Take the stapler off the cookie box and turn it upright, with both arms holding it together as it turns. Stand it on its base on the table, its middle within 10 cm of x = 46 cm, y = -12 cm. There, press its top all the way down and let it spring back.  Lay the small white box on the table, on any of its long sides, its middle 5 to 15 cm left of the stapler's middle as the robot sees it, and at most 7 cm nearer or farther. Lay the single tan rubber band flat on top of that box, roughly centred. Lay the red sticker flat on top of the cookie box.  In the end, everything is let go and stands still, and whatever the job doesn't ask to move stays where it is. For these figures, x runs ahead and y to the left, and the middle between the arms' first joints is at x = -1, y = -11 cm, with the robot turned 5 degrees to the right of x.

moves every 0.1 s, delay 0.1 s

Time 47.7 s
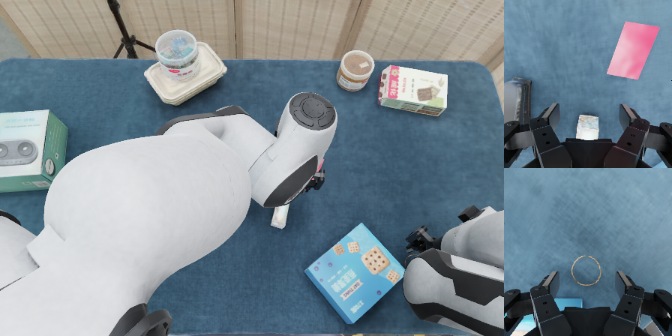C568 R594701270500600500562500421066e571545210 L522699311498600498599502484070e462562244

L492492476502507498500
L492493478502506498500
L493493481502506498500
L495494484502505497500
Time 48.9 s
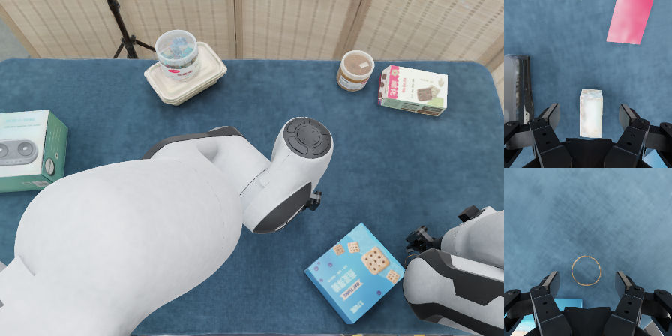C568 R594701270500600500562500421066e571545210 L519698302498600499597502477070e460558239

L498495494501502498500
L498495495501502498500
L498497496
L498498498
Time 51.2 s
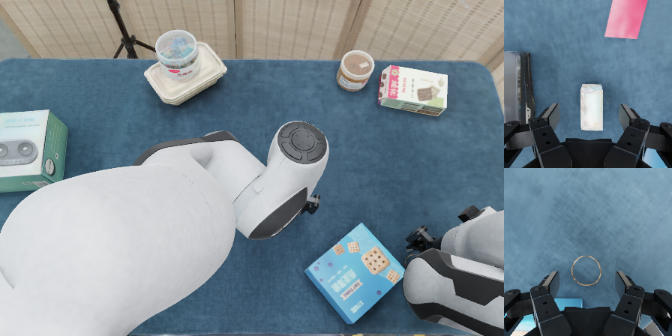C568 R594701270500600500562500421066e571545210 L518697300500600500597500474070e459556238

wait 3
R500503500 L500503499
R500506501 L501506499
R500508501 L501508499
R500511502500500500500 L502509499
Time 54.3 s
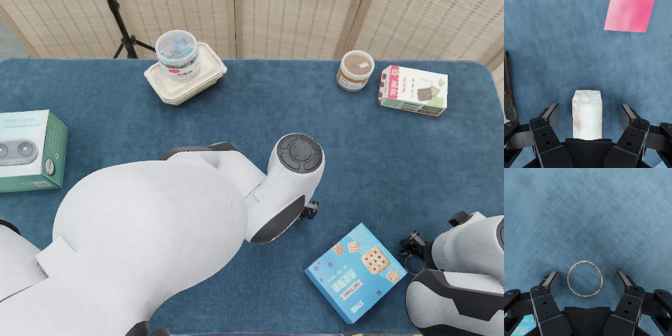C568 R594708269501600501563500422066e578550216 L519707300500600499597499474070e463561243

hold
hold
R500500499499500500488 L500500500500500500486
R500500499499500501488 L500500500500500500486
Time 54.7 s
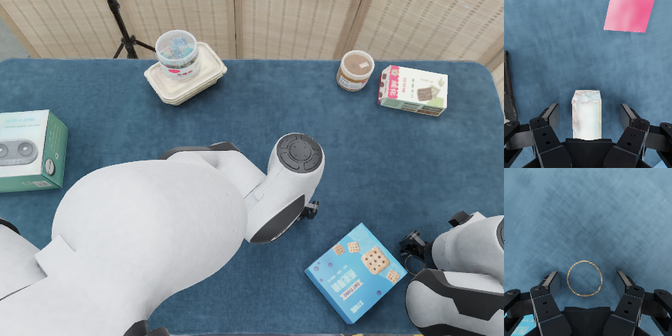C568 R593708269501600500563500422064e578549216 L519707300501600499597499474068e463561243

R500500499499500501485 L499500500500500500480
R501501498499500501494 L499500500500500500488
R502501498499500501489 L499500500500500500483
R504501496499501501493 L500500500500500500489
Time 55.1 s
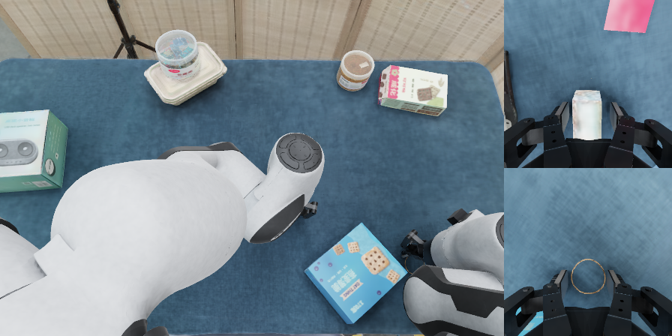C568 R593707270501600500564500423047e578549216 L519707300501600499597499474048e462561243

R503501497499501500485 L500500500500500500460
R502500497499501500492 L500500499500500500460
R502500498500500500485 L500500500500500500462
R503501496500501500492 L500500500500500500469
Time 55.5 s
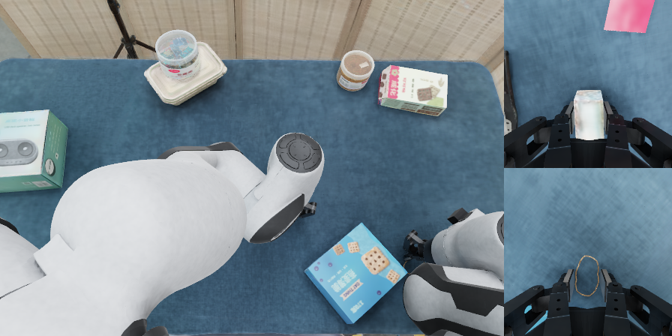C568 R592707270500600500564500423031e577549215 L519707300501600499597499475030e462561243

R503501496500501500494 L500500499500500500471
R504501496 L500500499500500500471
R504501495 L500500499500500500471
R504501495
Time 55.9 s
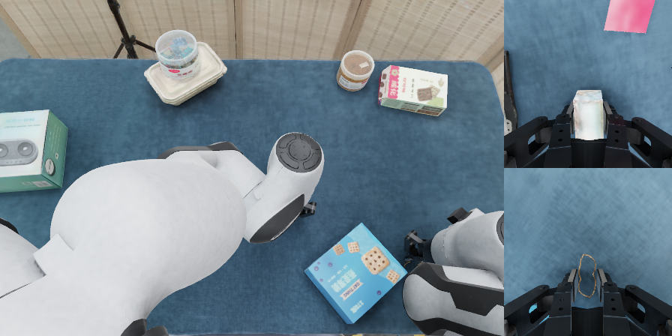C568 R592707270500600500564500423024e577549215 L519707300501600499597499475029e462561243

R504501496
R504501496
R504501496
R504501496
R504501496
R504501496
R504501496
R504501496
R504501496
R504501496
R504501496
R504501496
R503499496 L500496499
R503496496 L500492499
R503489496 L499480500
R502482497 L497469501
R501470499 L488456503
R500461499 L478447504
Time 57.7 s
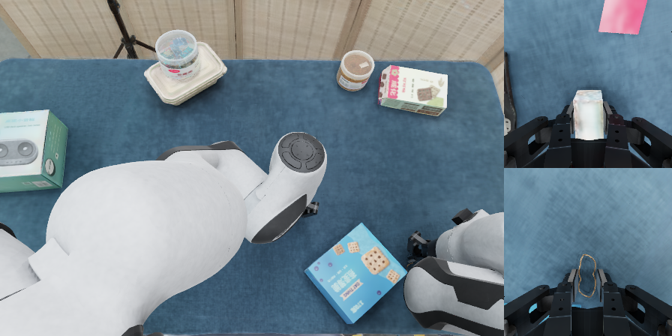C568 R593705269499600499562500422024e575547213 L520704300501600499597499474029e461560242

R498457499 L464451504
R496456499500498497500 L454459504
R495463498500498497500 L456470502
R490470500500498497500 L454481501499500501490
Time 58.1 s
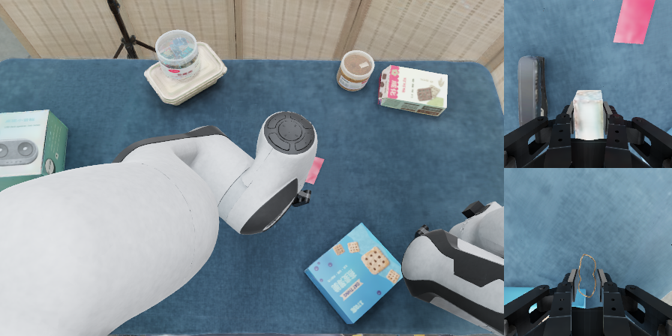C568 R592694270498600499562501422024e564543206 L513693303501600500597499474029e455554236

R485475502 L453488502
R481479504 L453491502
R477484506501498498500 L451492505
R474487507501497498500 L449492507
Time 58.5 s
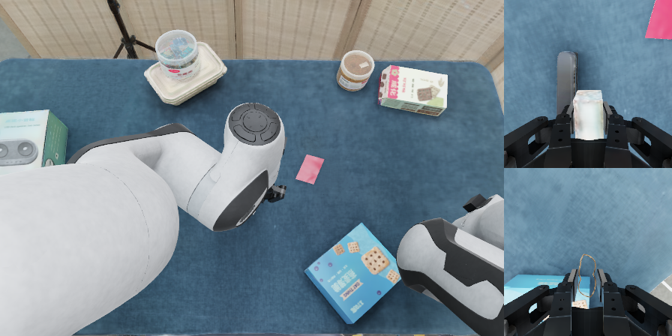C568 R589688271499600499563500423024e555542200 L502691304499600500596501474029e451551233

R474490507501497499500 L452491507
R471493508501496499500 L452493508
R470495509501496499500 L452495508
R472497509501497499500 L458497507
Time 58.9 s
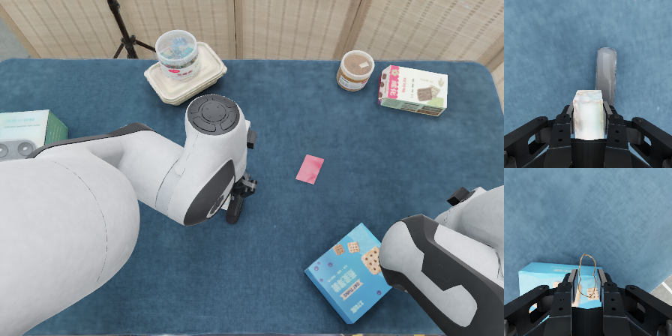C568 R581685273499600499567500426024e550542197 L486691307498600499596501473029e446549232

R469498510501497499500 L460506506
R466498512501497499500 L463515506
R473498510 L474513504
R470497513501498499500 L481523504
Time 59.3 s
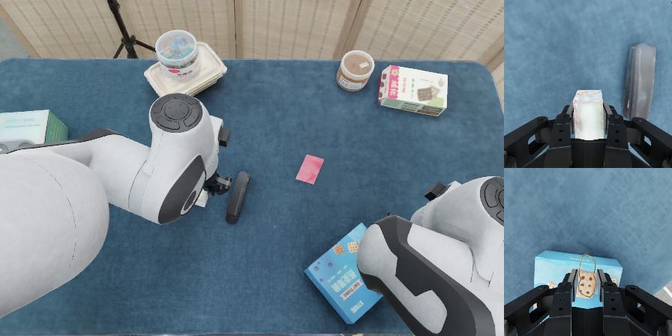C568 R573685275499600499571500430024e548542197 L474693309498600499596501473029e443549233

R467497515501497499500 L487532505
R462497518501496499500 L492534505
R458497520501495500500 L495535505
R456498520501495500500 L496527506
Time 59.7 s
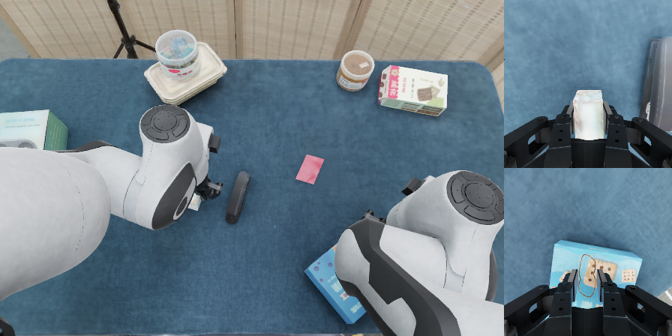C568 R564685277500600499574499433024e547542197 L470701309499600500596501473029e444552238

R456499520501495500500 L497519507
R456501520500495500500 L497510509
R456501520500494500500 L498505511
R455502521500494501500 L498503511502499500529
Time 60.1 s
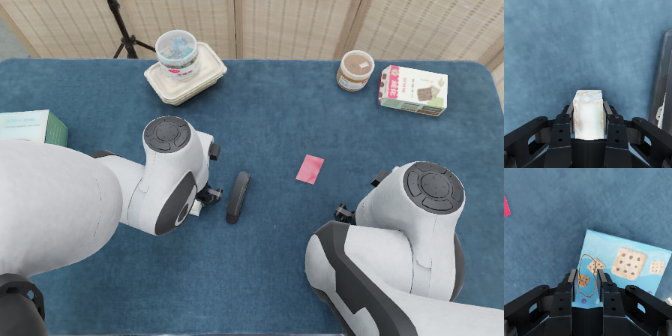C568 R552685281501600500578499438024e546542197 L470707308499600499596500473029e445555242

R455502521500495501500 L498503511502499500529
R455502521500495501500 L498503511501499500529
R454502521500495501500 L498503509501499500522
R454502521499495501500 L498502509501499500514
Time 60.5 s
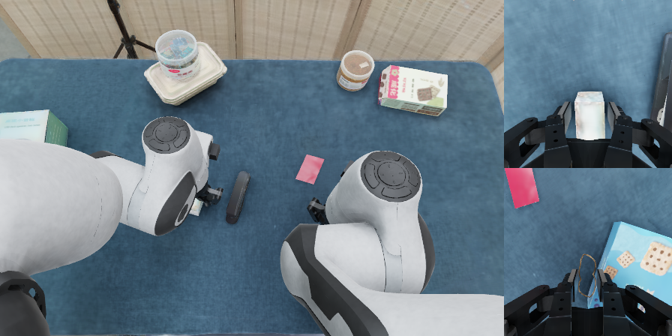C568 R542685284501600500582499443024e547542200 L470707308500600500596500474044e445555243

R453502520499495501500 L499501508501499500506
R453502521499495502500 L500495505
R453503521500494502500 L501489502
R453503521500494502500 L499475500
